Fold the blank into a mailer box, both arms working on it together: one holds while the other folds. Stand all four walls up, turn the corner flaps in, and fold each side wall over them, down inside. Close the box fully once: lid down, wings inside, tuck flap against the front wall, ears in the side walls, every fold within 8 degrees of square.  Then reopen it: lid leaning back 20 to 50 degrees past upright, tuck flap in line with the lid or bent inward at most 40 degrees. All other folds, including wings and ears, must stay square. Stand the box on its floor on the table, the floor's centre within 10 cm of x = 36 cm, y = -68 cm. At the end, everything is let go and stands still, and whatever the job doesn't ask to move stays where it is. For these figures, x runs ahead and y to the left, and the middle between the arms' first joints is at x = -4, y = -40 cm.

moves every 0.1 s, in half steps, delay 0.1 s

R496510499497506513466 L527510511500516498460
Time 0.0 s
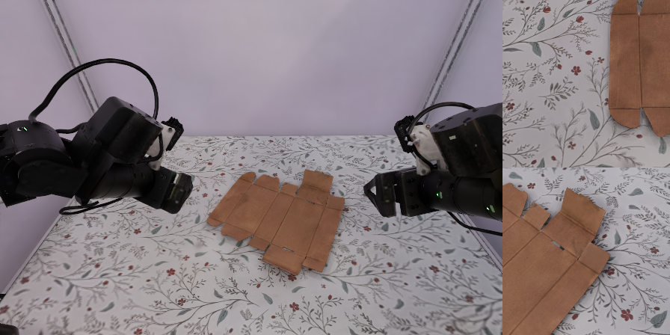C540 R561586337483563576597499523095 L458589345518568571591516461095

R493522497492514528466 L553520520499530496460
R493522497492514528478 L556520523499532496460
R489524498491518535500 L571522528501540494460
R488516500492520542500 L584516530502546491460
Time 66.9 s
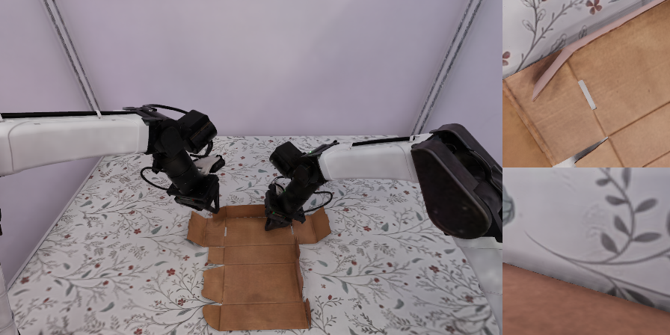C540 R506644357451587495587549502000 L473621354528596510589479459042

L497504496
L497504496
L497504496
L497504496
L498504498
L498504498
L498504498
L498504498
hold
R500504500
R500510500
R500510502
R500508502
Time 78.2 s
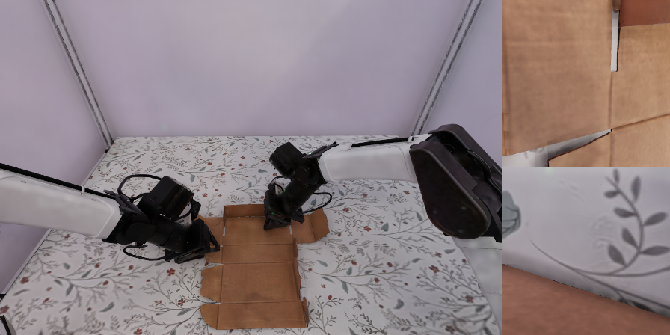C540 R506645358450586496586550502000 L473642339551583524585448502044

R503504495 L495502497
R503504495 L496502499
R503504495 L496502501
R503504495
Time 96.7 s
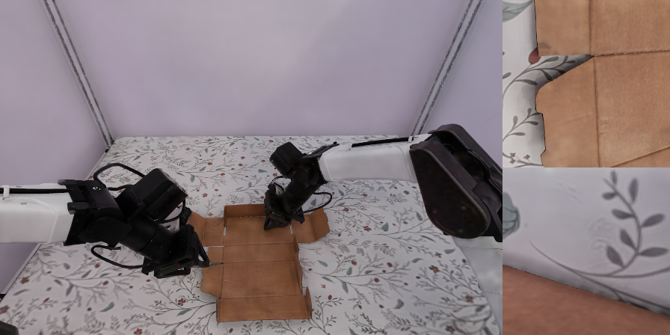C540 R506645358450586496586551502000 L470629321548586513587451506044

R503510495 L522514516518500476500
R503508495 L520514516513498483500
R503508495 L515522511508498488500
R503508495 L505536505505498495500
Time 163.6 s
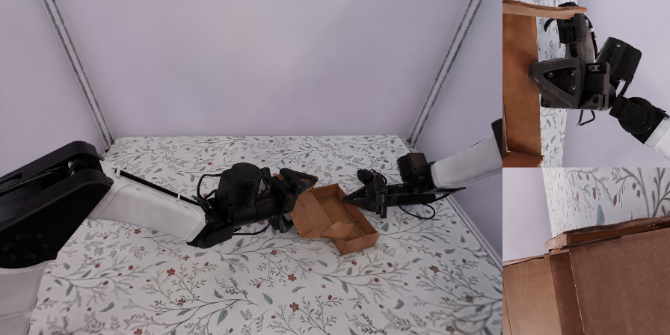C540 R559633372404524511523597492000 L530611355586522545520402509095

R508496519513502503500 L508516500
R510496520513502502500 L508502500
R510496518511502502500 L506490501
R509496516508502500500 L504488501
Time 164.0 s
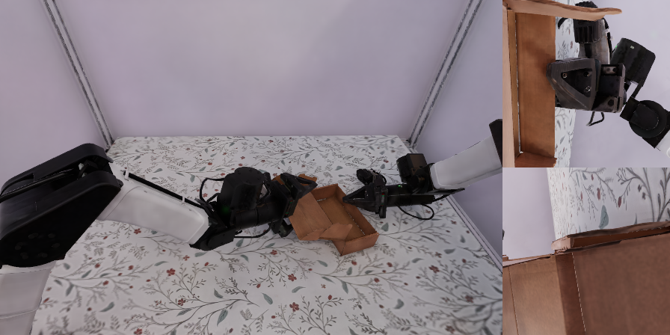C540 R558633372403522511522597494000 L531614356586523545520403512095

R509496516508502500500 L502494500
R510496518508504500500
R510496518508504500500
R509496516508502498500
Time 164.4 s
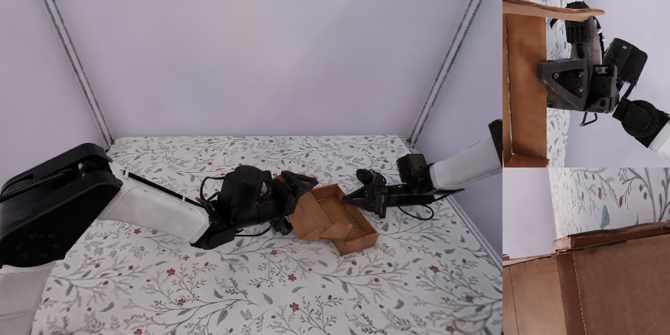C540 R558633372403522511521598494000 L531613356586522545519402511095

R507498513508502498500
R506498511506502499500
R506498509506502499500
R506498509
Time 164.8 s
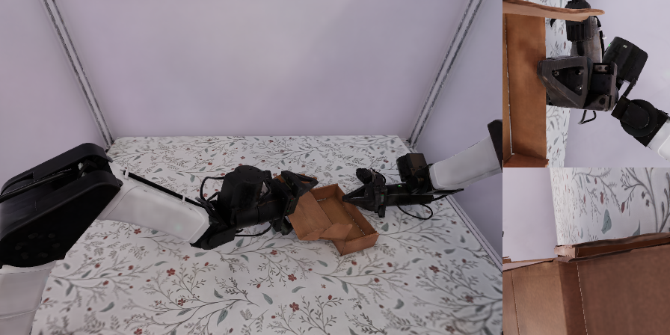C540 R558633373403521511521598495000 L531613356586522545519402511095

R506498507
R503498505
hold
hold
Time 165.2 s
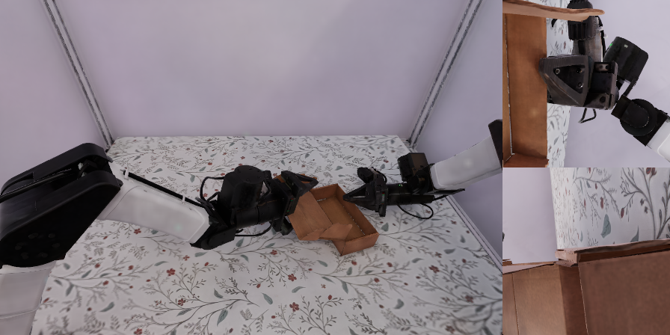C540 R559633374403521512521598496000 L531613356586522545519402511095

hold
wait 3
R498500498 L502498510498500502500
R498502498 L504494520497502505500
L514492530494502509500
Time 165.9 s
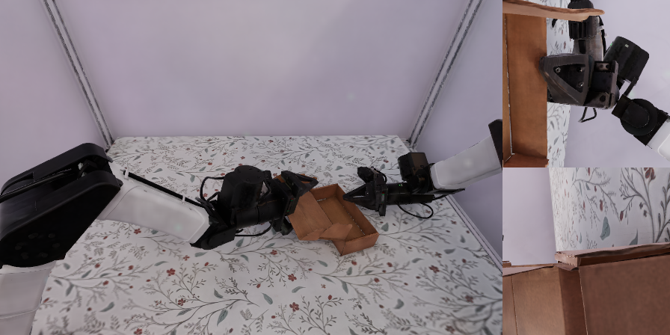C540 R559633374403522512522598497000 L532612356587522545519402511095

L520492537493500514500
L526506538486498523500
R499502496 L531520530482498532500
R499502494 L539530521480498541500
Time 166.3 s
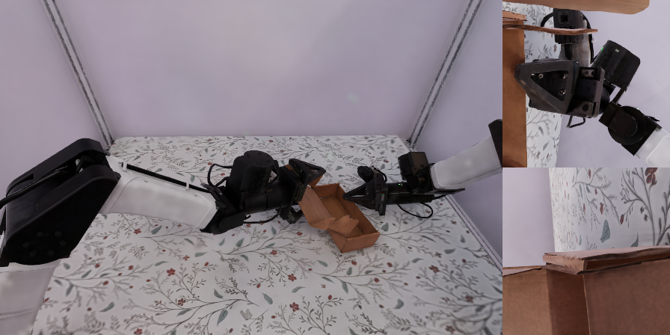C540 R559633375403522513522598498000 L537607361586526544523404513095

R499502494 L541536512479498545500
R499502494 L541544502477498548500
R499502494 L538554494476498550500
R499502494 L520560486480498543500
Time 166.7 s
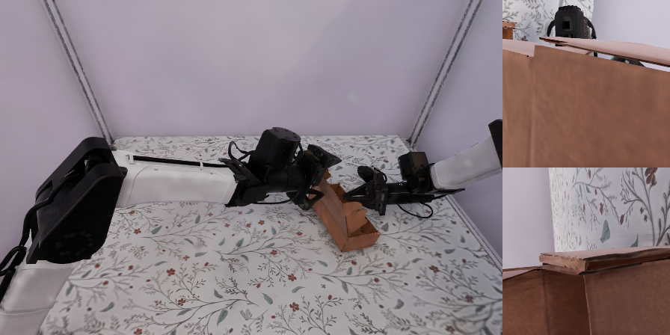C540 R559633375403522513522598498000 L546605366582540542534408520095

R499502494 L511554485485500536500
R499502494 L503548487489500527500
R499502494 L509528496494500520500
R499502494 L512514498497500515500
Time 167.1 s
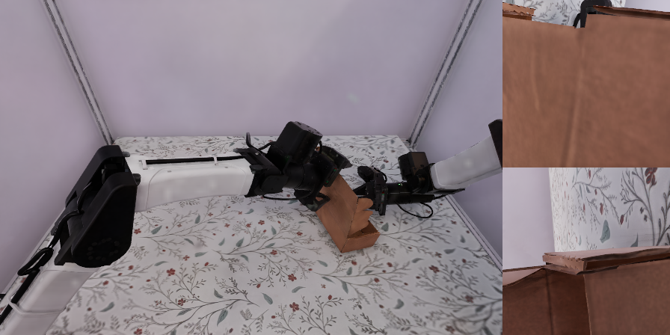C540 R559633375403522513522598498000 L549608365578549539543413525095

R499502496 L511510496498500513500
R499500496 L511510496498500511500
R499502496 L509510496500500510500
L511508496500500510500
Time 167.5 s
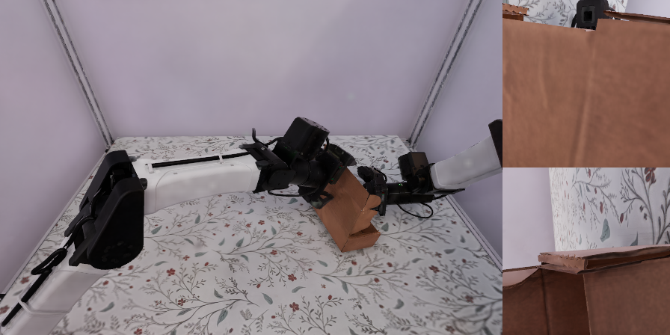C540 R559633374403522513522598498000 L552607365577551539544414525095

L511506496500500508500
L507508494500500508500
L501512494500500508500
L496514493500500508500
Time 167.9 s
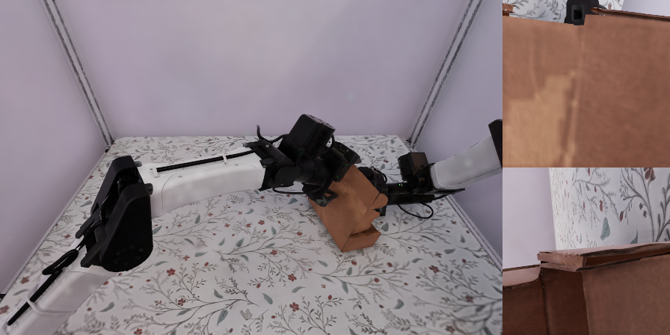C540 R559633374403522512522598497000 L554606366577551539544414525095

L496514493500500508500
L497514495500500508500
L497514495500500508500
L497512495500500508500
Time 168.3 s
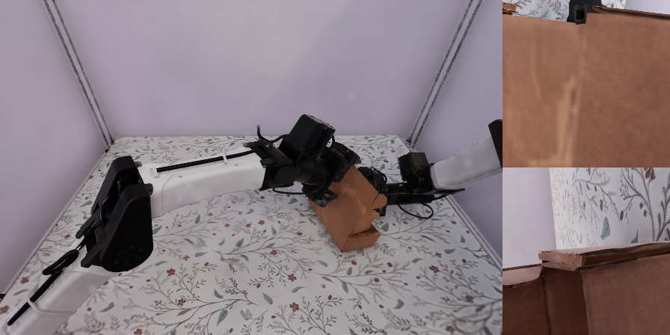C540 R559633374403522512521598497000 L554607365576552538545415525095

L497510496
L500506498
L500504500
hold
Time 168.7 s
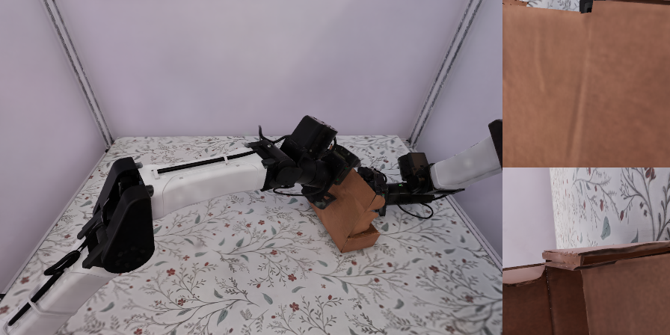C540 R559633374403521512521598497000 L553608365575554538548416526095

hold
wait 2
L504502501
L510506500
L515508501
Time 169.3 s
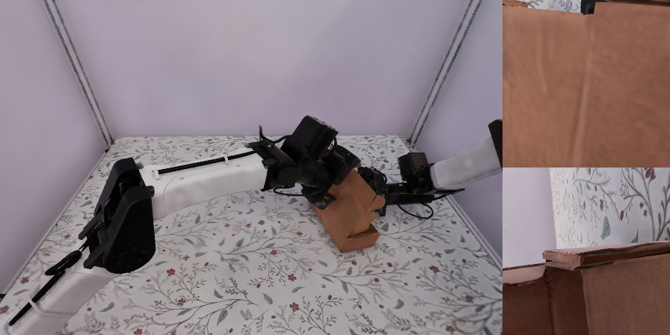C540 R559633374403521512521598497000 L554608365575554538548416525095

L516512499
L516514497
L512516498
L510518498
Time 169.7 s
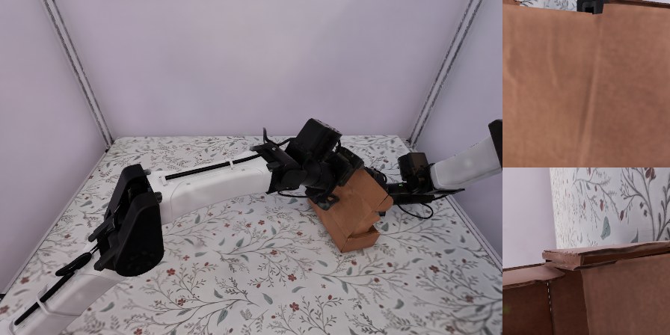C540 R559633374403521512521598497000 L556610365575554539548416525095

L510518500
L508518500
L508518500
L506520499
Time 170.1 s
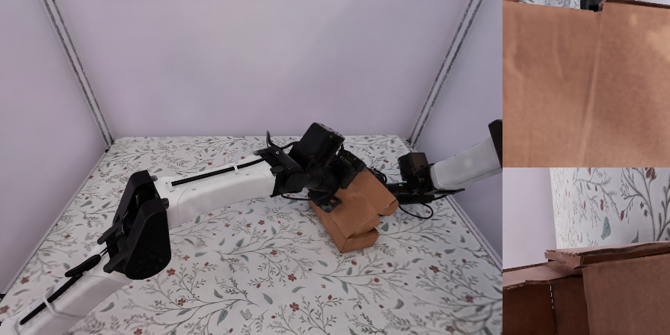C540 R559633374403521512521598497000 L558612365575554539548416525095

L506518499
L506514499
L504508499
L504502499
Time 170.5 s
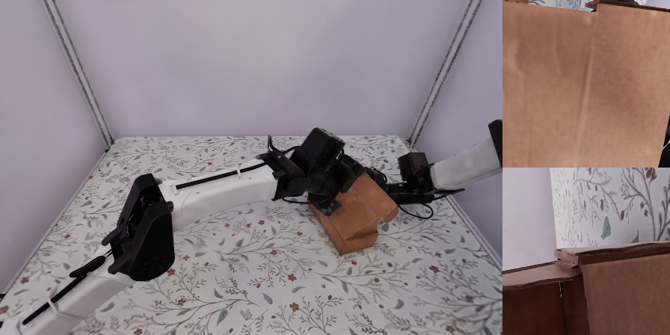C540 R559633374403521512521598497000 L558616366574555538549416525095

L504496499
L504494499
L502496500
hold
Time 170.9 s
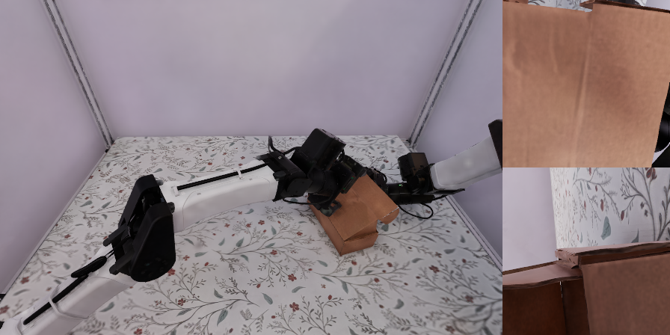C540 R559633374403521512521598497000 L558616366574555538549416525095

hold
R505494487498498498500
R511486473494496499500
R539480470494496501500
R568476472494498501500
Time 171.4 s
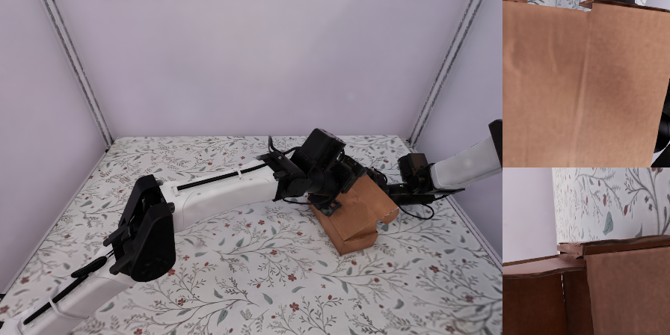C540 R560633372403521511521598498000 L558616366574555538549416525095

R571472479
R574470471505500503500
R566466452507498505500
R545464458509498506500 L502496498
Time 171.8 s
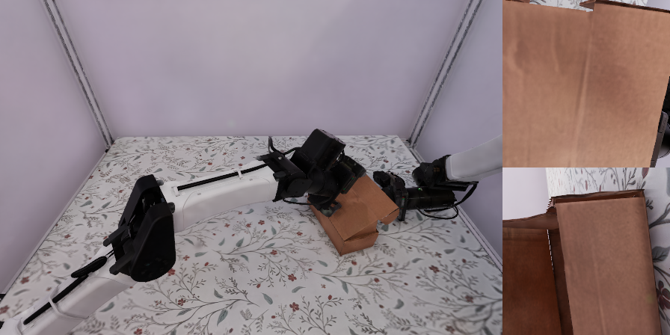C540 R572633367403522511522597495000 L558616366574555538549416525095

R541464451511500506500 L502494500
R535464442513500505500 L500492500
R526468450511500504500 L500492500
R529468441509502504500 L500492500
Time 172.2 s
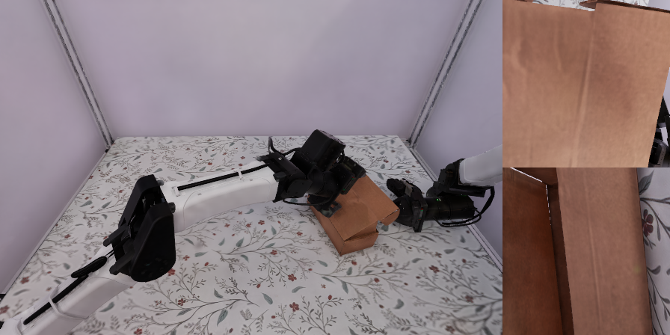C540 R578633358403521510520598497000 L558616366574555538549416526095

R528466439511502504500 L500494500
R523466444511502504500 L500494500
R522464440511504504500 L500494500
R520470437505504503500 L500494500
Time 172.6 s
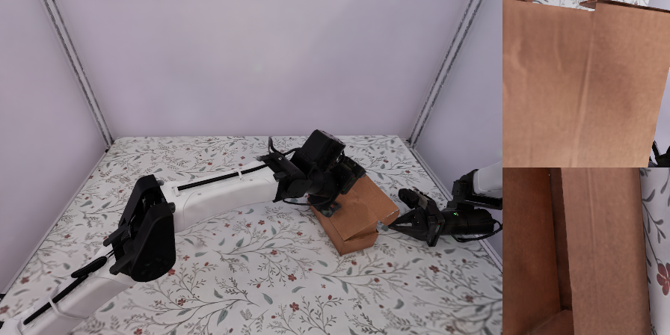C540 R581633350403520511520598501000 L558616366574555538549416526095

R517474433501504504500 L500494500
R514476456 L500494500
R505480464497504505500 L500494500
R500500500500500500500 L500494500
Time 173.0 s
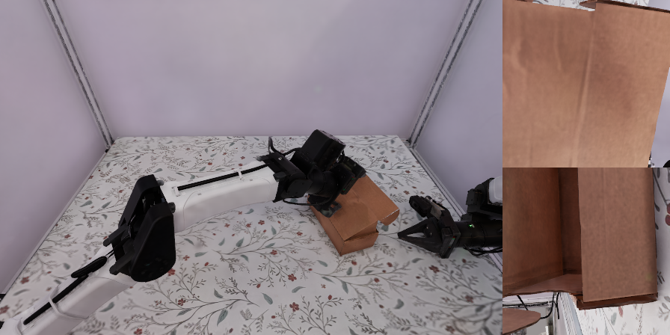C540 R583632342403520512520598504000 L558616366574555538549416526095

R500500500 L500494500
R500498508 L500494500
R502494508 L500494500
R502492510 L500494500
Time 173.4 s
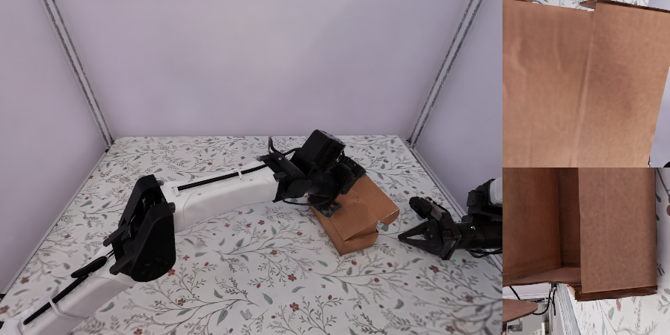C540 R582632341403520511521598505000 L558616366574555538549416526095

R502490510 L500494500
R502488510 L500494500
R502488510 L500496500
R500484508490510490500 L500496500
R497482505481518477500 L500496500
R494476493481520469500 L500496500
R496464499489518466500 L500496500
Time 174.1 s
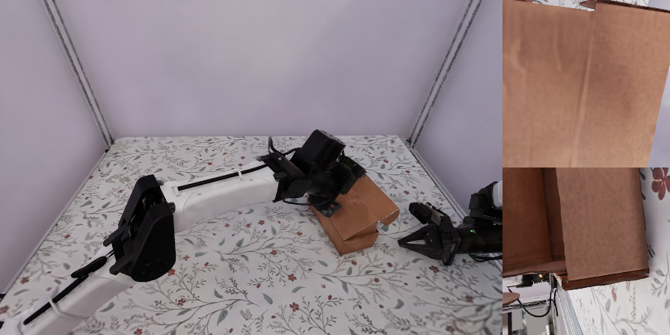C540 R581633337404526511526597496000 L558616366574555538549416526095

R502466508494516473500 L500496500
R501476506494516479500 L500496500
R500480502495514485500
R498476500498510488500 L500496500
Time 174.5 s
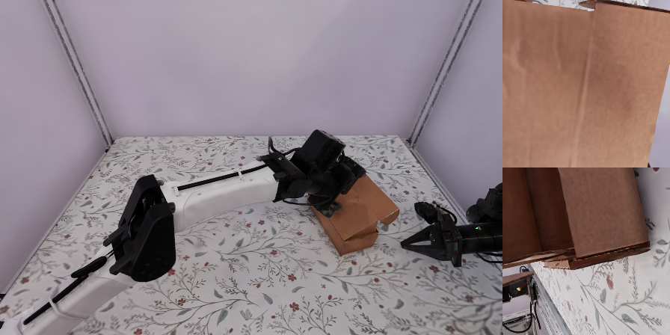C540 R580630334410541515540591489000 L558616366574555538549416526095

R499470504502508489500
R497468507504508491500
R496470503504508491500
R495470505507504496500
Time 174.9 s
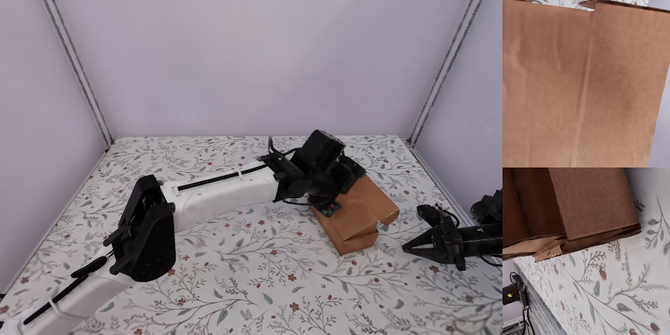C540 R580630332413546516544589487000 L558616366574555538549416526095

R496468509510502500500
R497472513509500502500
R497472513509500502500
R497472513509500502500
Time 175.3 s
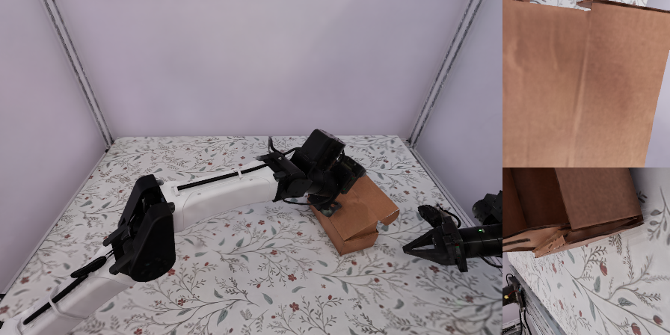C540 R580629331414547517546588487000 L558616366574555538548416525095

R497472513509500502500
R497472515509502502500
R497472513509502502500
R499474515509502502500
R498478513507502503500
R500484512505502503500
R500488508
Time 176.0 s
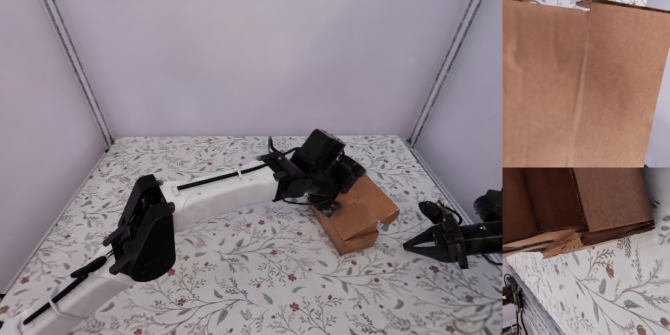C540 R580627332414548518547588490000 L558616366574555538548416525095

R499492504
R498494502
R498496502
hold
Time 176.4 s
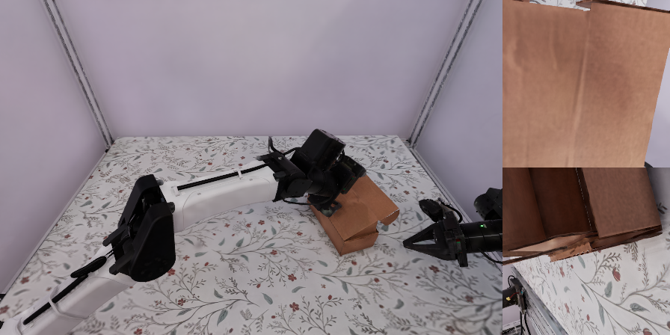C540 R579626333413546519545589490000 L558616366574555538548416525095

hold
hold
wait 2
R511484504495498495500 L502508502503500495500
R520466508489494488500 L504516501505500493500
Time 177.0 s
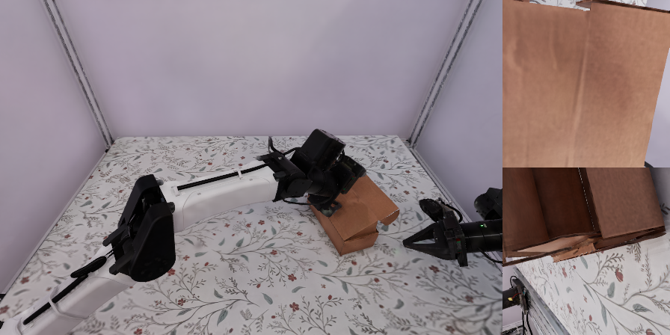C540 R579625333413546519545589490000 L559616366574555538548416525095

R526456529490494482500 L500530500503500493484
R529462541491494475500 L500532498503500493484
R520484547490494473500 L495536497503500495471
R509502553487494474500 L493536497503500495481
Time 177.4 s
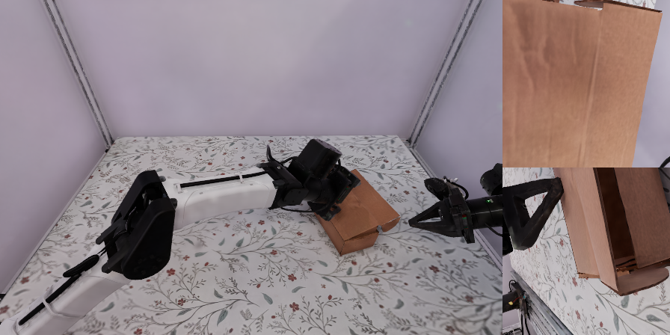C540 R583616341416550519550586493000 L557622365575554538548416525076

R502522561483496477500 L491534496503500495470
R499532566482498481500 L491530496503500495482
R500538567485500485500 L487526495502500498471
R498536570487500488500 L484522493502500498481
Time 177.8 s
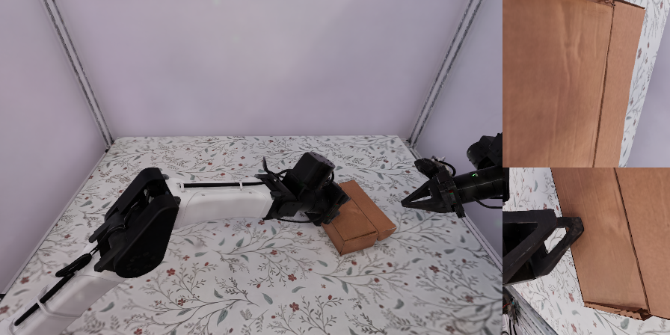C540 R581613352419557515557582493000 L555628363575554539547416525037

R496540572492502489500 L487524495500500500473
R495542577494502491500 L494518499500500500484
R493546577496502491500 L498518502500500500482
R492550579496502491500 L498516502500498500492
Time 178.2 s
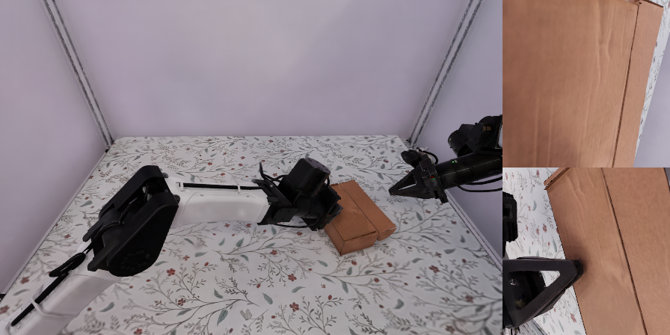C540 R578615363419557513557582492000 L553630362575554539548416525002

R498546558498504490500 L498518502
R498550549498504490500 L498522500
R498552541498504490500 L498524500
R497556546500504490500 L498524500
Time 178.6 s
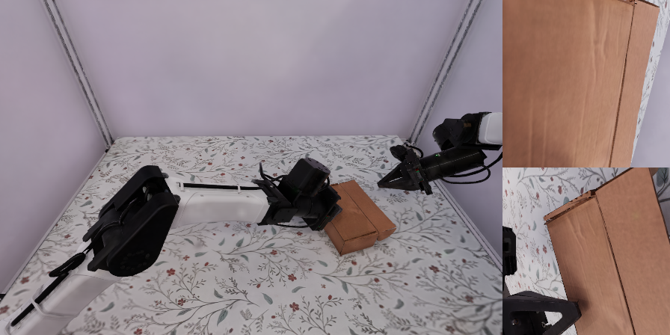C540 R576618371419557514557582492000 L554630363575553539547415525000

R497554537500502490500 L496526501
R499552527498502490500 L496526501
R501548522498502490500 L496526501
R502548520498502490500 L496524501
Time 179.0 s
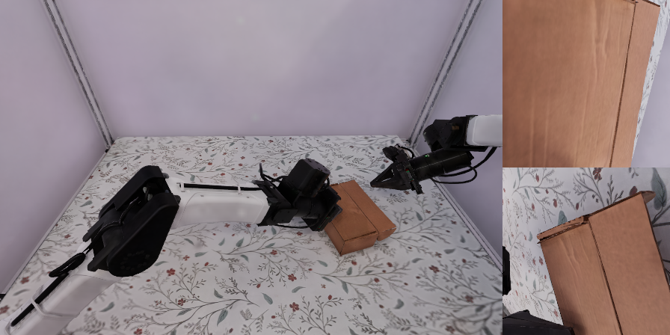C540 R574621374419558513557582492000 L554630362576553539547415525000

R500550518498500490500 L496524503
R501550516498500490500 L496524501
R501550516498500490500 L496520503
R501550516498500490500 L498520500
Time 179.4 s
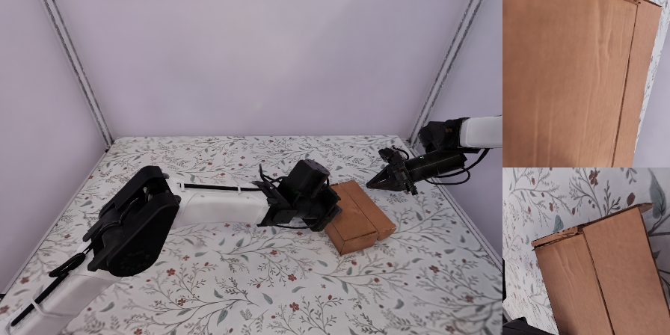C540 R573623375419558513557582491000 L554630362575553539547415525000

R505546515498502490500 L498518500
R507540513500502490500 L498518500
R511536512500502490500 L498518500
R510534510500502490500 L498518500
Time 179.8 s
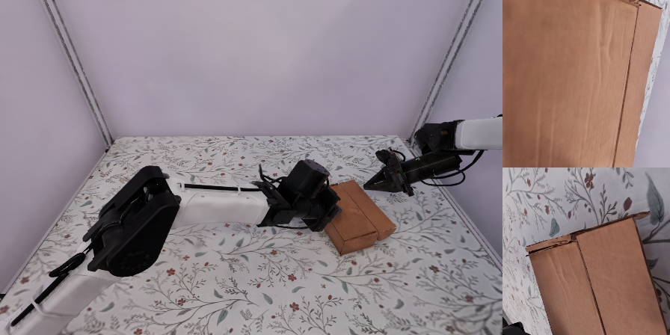C540 R572625376419558512557582491000 L553630363575553539546415525000

R510534508498502490500 L498518500
R510534508498502490500 L498516500
R509532506498502492500 L498514500
R507522503499500494500 L500510500
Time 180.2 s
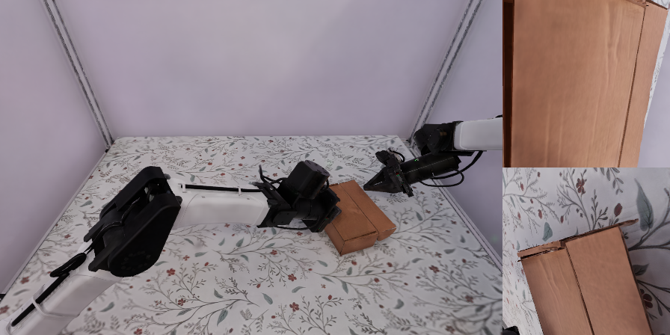C540 R572628376421560512559580490000 L553632363575553539547415525000

R502510502
hold
hold
hold
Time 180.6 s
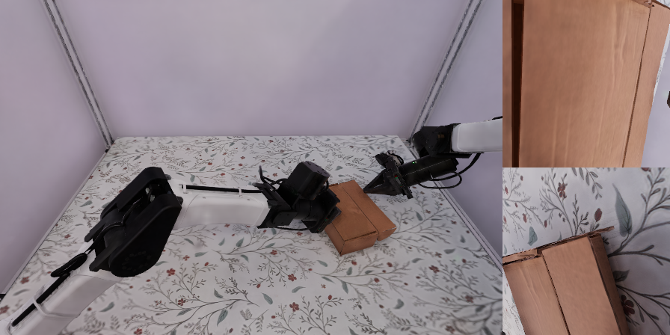C540 R573630377422561512561579490000 L553632363575553539547415525000

hold
R498504500 L500506500
R496512503502500502500 L500506500
R498518502 L500510500
R498522502 L498512500
R499524496 L498512498
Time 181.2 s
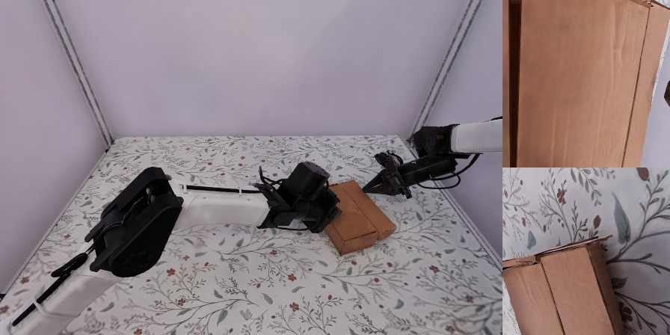C540 R573630378422561514561579492000 L554632363575553539546415525000

R498526492 L498512498
R498524490 L496512499
R498522490 L496512499
R498522488 L496512499
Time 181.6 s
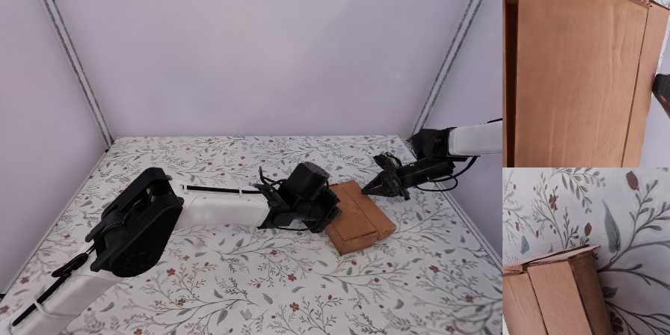C540 R573633379422561514561579492000 L554632363576552539546415525000

R498520488 L496512499
R495520487 L498512498
R495518487494500501500 L498512498
R495516487494500501500 L496512499
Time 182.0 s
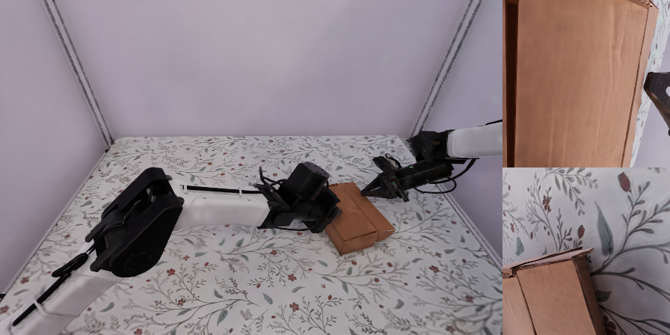C540 R573634378422561514561579493000 L554632363576552540546415525000

R495514487494500501500 L498512498
R497512486494500501500 L496512499
R497512486494500501500 L497512496
R497512486494500501500 L497512496
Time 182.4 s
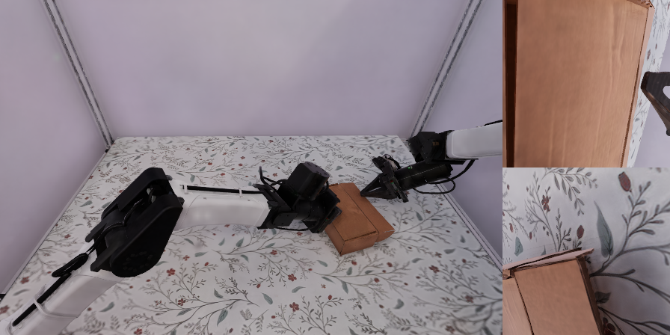C540 R573634378422561514561579493000 L554632363576552540546415524000

R498510488494500501500 L498510498
R498506492 L498510498
L496510499
L498510498
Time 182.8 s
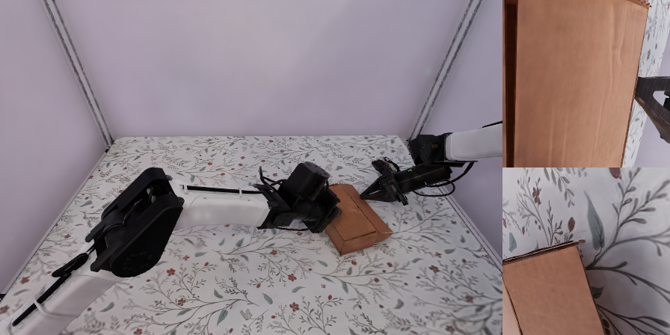C540 R573636377422561513561579491000 L554632363576552540546415524000

L498510498
L498510498
L496510499
R498504498 L498510498
R496510499 L498510498
R496510499 L496510499
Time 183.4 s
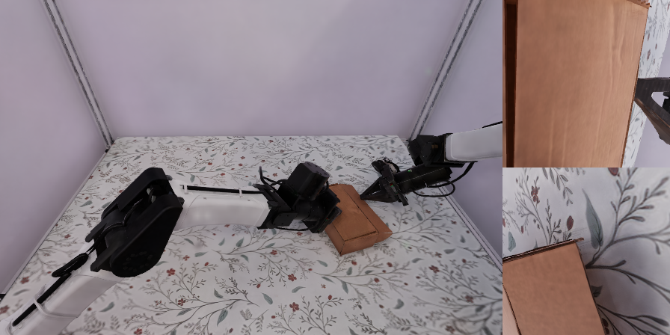C540 R572636376422561512561579491000 L554632363576552540546415524000

R492512502 L498510498
R492512502 L498510498
R492510502 L498510498
R490512502 L498510498
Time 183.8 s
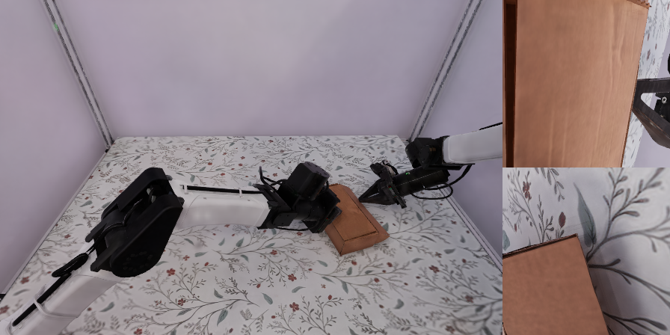C540 R572638376422561512561579490000 L554632363576552540546415524000

R488512502 L496510499
R491512504 L498510498
R488512502 L498510498
R488510502 L498510498
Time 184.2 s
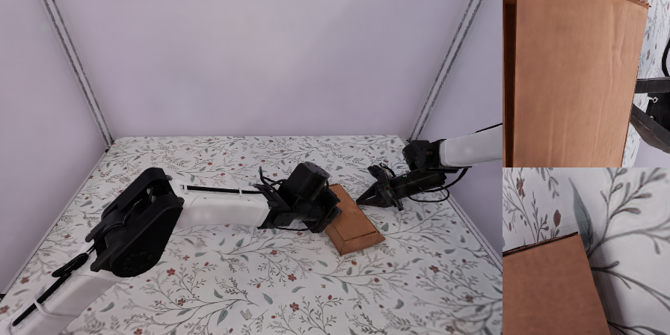C540 R570640375422561511560579490000 L554632363576552540546415524000

R491508504 L496510499
R491506504 L496510499
R489504506 L496510499
R489506504 L496510499
